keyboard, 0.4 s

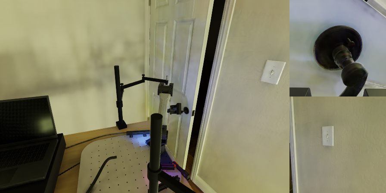R 293 655 1129, 84 33 43, -4 83 -56, 16. Camera 607, 0 42 91, 100 0 0

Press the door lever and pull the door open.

> i1 x16
